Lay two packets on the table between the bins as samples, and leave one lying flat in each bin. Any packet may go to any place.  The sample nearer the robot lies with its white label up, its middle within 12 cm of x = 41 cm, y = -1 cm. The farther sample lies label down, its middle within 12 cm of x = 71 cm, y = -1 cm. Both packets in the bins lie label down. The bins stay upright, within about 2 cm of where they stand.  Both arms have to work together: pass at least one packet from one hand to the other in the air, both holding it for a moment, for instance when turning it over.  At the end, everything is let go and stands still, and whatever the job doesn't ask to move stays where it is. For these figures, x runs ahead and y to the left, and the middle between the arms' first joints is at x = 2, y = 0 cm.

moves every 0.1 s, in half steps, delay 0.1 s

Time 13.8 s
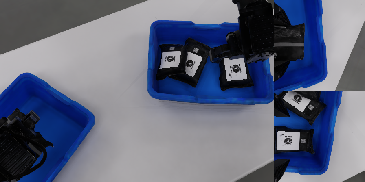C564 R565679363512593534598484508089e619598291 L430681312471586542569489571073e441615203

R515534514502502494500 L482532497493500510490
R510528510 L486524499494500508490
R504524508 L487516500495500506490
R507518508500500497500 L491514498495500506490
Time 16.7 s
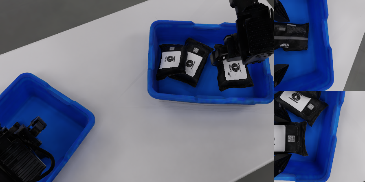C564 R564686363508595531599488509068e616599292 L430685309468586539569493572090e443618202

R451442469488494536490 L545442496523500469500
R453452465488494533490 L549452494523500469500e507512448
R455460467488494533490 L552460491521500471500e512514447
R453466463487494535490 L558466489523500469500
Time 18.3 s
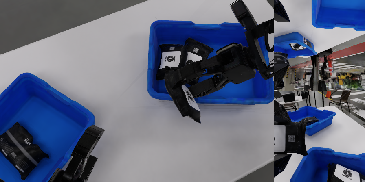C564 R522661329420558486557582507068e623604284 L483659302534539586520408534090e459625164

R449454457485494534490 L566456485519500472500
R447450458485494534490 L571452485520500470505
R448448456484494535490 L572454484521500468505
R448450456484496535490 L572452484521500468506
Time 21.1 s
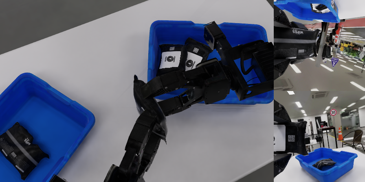C564 R503644314405515472517598492069e614612282 L511642307540501591484402508066e478631166

R501500496500500500524
R502504501500500500510
R502502504
R501502506
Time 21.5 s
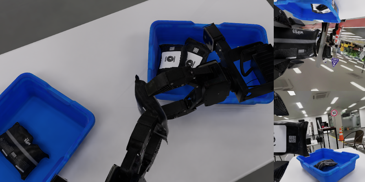C564 R503644312405514472517598492094e614612281 L511642307541501591484402508066e478631166

hold
hold
R524498511501502498500 L486512502496502512490
R548496519502502497500 L473522503492504524490
R557504535506506485500 L470524517492506531490e448496523
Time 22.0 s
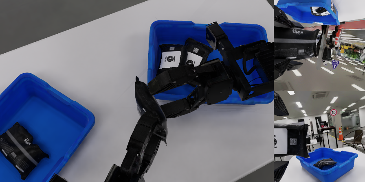C564 R506644314405515472518598492094e616611282 L510645307541505591489401511066e476631167

R551516543511510476500 L476524532493508532490e450498540
R535522543514512471500 L480524540493508532490
R523526539514512468500 L480526540491506533490
R517524535513512470500 L480526540491506533490
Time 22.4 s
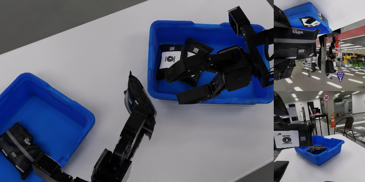C564 R515647323408534481535594498094e623606282 L505650313542521588512402518066e468631174

R515526534513512470500 L481524538492508531490
R515526534514512468500 L480526540493508532490
R514524535515512469500 L480526540492506534490
R514524535514510471500 L480528540491506533490
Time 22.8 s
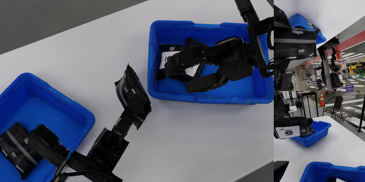C564 R518652330416554493554584502094e627604281 L502656320540535585533408522066e463631183

R513526532513510470500 L482524541492508531490
R513522537515512469500 L482524541492508531490
R511520538515512469500 L482526541492506531490
R510522537514512471500 L482526541492506531490
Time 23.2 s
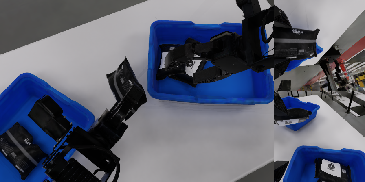C564 R522659339433574508574567504094e627603282 L497663329533551579557422527066e459629196

R508520536514512471500 L482526541491506533490
R508520536514512468500 L482524541491508533490
R507520538514510471500 L483524540492508531490
R505520536514510471500 L479526542492506531490
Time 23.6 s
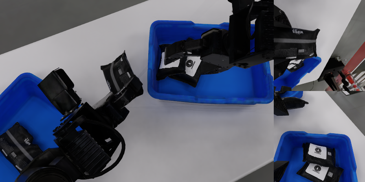C564 R526664347454586521588547502094e622604284 L493669336523563574574439528066e458625209

R511522538514512471500 L482526541491506533490
R507522538514512471500 L480526540491506533490
R510526540513512470500 L480526540492508531490e499464564
R509532542513512470500 L479532539492508531490e503460567
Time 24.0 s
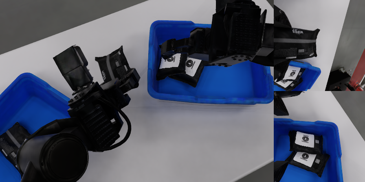C564 R529669355477591534597525498094e614606287 L490675344511572568587460528066e460620221

R513536547514512471500 L477534541491506533490
R504522525508506483500 L489520524493504520490
R501522518503504490500 L491522516496502512490
R505526526504504491500 L485532514498502513490
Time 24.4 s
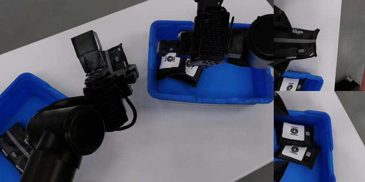C564 R531675362495591541599509493094e605608289 L487681351501576564594477526066e462614232

R503530522504504491500 L493534512496502512490
R504524518503504492500 L493524512497502510490
R502518514 L493518510497500508490e503480522
R502514514502502497500 L492516507498500506490e500482520
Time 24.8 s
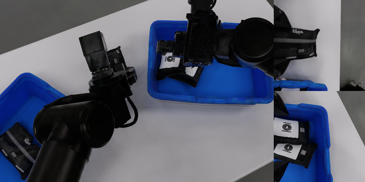C564 R532681366501590543599504490094e600608290 L486687353496578563596485525066e466612236

R503512512 L490512507500502507490
R500512510502500497500 L494514505498502506490
R502510511504502495500 L495512506
R500510510 L494510508499500504490
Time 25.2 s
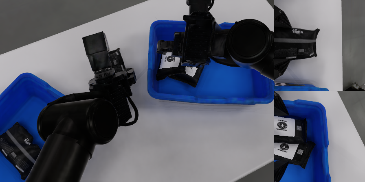C564 R532683368504589545599501489094e598608290 L485690354493578562596489525066e467609239

R501508506 L494508505
R502504504 L498502503
hold
hold
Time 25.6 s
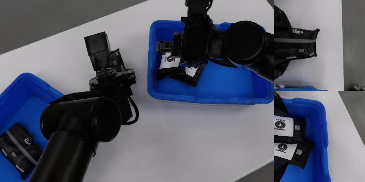C564 R533684369505589545599501489094e596608291 L484691354492579561596490525066e469609241

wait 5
R501526516500498497500 L500528500
R501552528500496497500 L502554501
R504544518 L502550494
R505518506 L490520497500502507525
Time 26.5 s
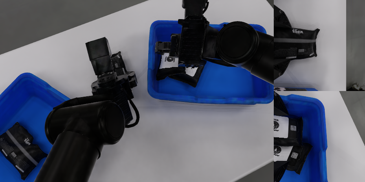C564 R532690373504589546600500490094e592607291 L485697355493578562596489525066e472608243

L493502502501502506525
L503500500500500500522
L501500498500500500509
hold
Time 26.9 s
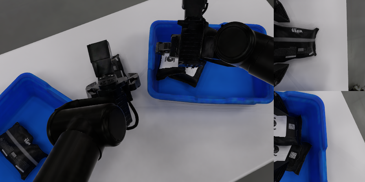C564 R533692373505589545599500490094e591607292 L484698355492578562597491524089e472606244

hold
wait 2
R510502500 L502482487
R518506499 L506464472
R527508497 L510452473
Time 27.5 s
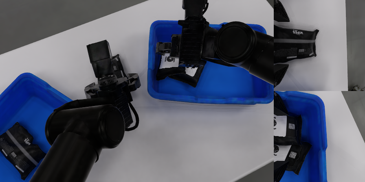C564 R533692373505589546600500490094e591607291 L483696353490578562597492525090e468607242

R525510496 L514448478
R534510498 L511442488
R540512497 L508442493
R521502486495504496500 L508440496
